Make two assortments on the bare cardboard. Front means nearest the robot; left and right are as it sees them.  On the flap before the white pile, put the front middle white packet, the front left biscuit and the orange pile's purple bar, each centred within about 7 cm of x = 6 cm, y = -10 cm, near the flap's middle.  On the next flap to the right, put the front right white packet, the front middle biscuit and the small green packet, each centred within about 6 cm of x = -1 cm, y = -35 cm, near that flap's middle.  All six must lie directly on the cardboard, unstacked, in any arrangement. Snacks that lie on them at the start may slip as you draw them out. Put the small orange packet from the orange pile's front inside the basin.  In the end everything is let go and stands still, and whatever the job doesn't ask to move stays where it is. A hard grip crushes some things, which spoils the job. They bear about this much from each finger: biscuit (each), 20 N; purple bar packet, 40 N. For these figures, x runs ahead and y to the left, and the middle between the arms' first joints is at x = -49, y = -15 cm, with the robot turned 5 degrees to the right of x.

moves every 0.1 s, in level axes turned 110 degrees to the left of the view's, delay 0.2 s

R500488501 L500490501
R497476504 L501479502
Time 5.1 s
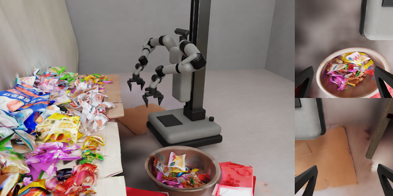C546 R560615322501600500501500600089e615527268 L470616319500600497500497400089e415527267

R497454507 L501459504
R497440509 L500446506
R494434519505506504500e493462489 L498438511502499497500e505458479
R491437527508513508500e492469494 L498437513502498493500e506458474
R490455539513521511478 L493441526505493484500
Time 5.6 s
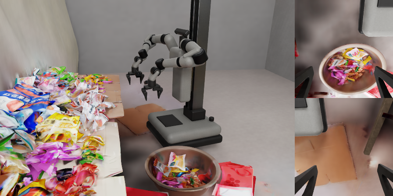C546 R559595324498600500504500600089e614520267 L471597320503600496500496400089e415518262

R486473543515524513478 L491448534507490477500
R484496537512526515488 L487466534506488473500
R483505535511526516500 L489478531505488472500
R484507537512526516500e498525520 L490484531505489471500
R484508536512526516500e495518516 L491485532506489471500
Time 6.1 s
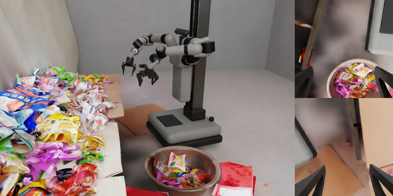C546 R554580345482594529548482586065e613519271 L468574335540591508514503401089e415508252

R484502539514527516500 L490487531506489472500
R483496542515527516500 L492488529505489474500
R484503538513527516500 L493490523504492480500
R489491548518531515500e409393510 L495493517503494486500
R495475569526538514500e399410518 L499497509502497492500
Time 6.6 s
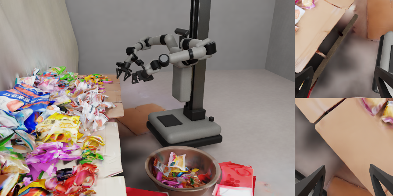C546 R546587356476585548580489559065e608522278 L465567349572565524530502405089e414509251

R507477576528543512500e394433524 L501500504501499497500
R516482578526536506500e413464527 L502500502
R510483571522523501500e440493527 L502499502
R489493539511506500500 L502499502
R484510511 L502499502
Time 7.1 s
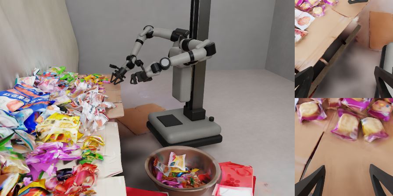C546 R544587379489566575599500515065e580500287 L463566351576558528534500406089e414511252

R497511503
R500502503
R498500501
R498499501
R498499501
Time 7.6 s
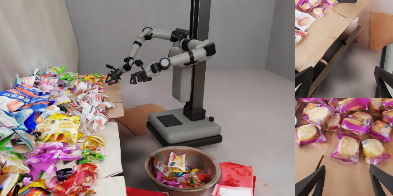C546 R541588385490562578599500513065e573502292 L464566352577558528534501406089e414511252

R498499501
R497500501
R498499501
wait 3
R499507507
R498514514
R496520518
R493522519
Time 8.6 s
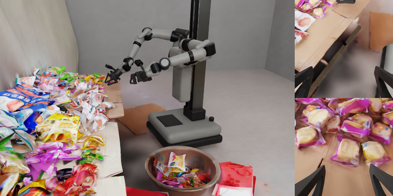C546 R542590389492561579599499511065e572505293 L464565352577558528534501406089e414511252

R493516515e502522512
R494513508e505517508
R500509501498500500495
R507506499498501499495
R503502499499500499494
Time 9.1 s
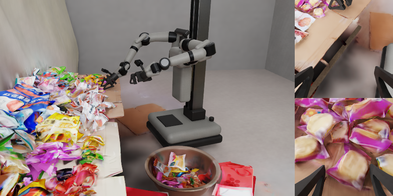C546 R538595395489561579599501513064e571512299 L464565352577558528534501406089e414511252

R504502499499500499494
R504502499499500499494
R503502499499500499494
R502502499500500499494
R502502499500500499495
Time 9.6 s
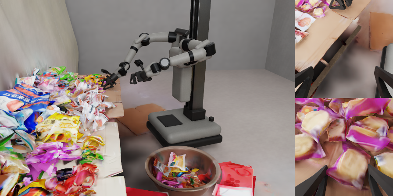C546 R538596395489561578599501513057e571513299 L464565352577558528534501406089e414511252

R502501499500500499507
R502501499
R502501499
R502501499
hold
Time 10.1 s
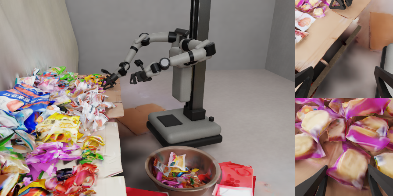C546 R538595395490561578599500513057e571512298 L464565352577558528534501406089e414511252

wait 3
R499496493
R497491486
R503478479
R508466478500500502500
R529466477502503502500
R543477474502503501500
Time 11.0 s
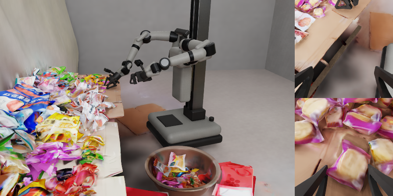C546 R541593388491564577599499513057e573507295 L464565352577558528534501406089e414511252

R544496472501503501500
R536502476e534501477
R516508488502500502500e524509491
R505516496
R495512500
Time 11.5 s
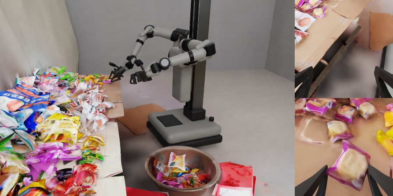C546 R563589374496562578600499507057e585500283 L464565352577558528534501406089e414511252

R491502503
R492494505
R493494505
R493494504
R493494504
R494496504
R495497503
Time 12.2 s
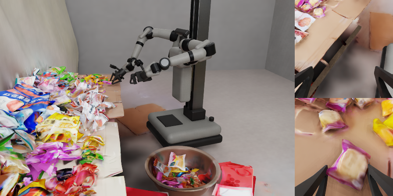C546 R563594373496563578600499506057e587502283 L464565352577558528534501406089e414511252

R497498502
hold
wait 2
R500505500
R502510500
R502514499
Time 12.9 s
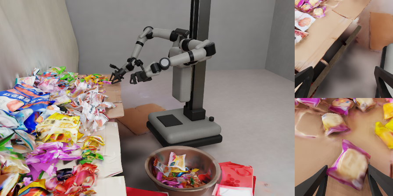C546 R562593374495562578600500506057e587502284 L464565352577558528534501406089e414511252

R501514498
R500509498499499500514
R501505499499499500511
R501503499500499499507
R501503499
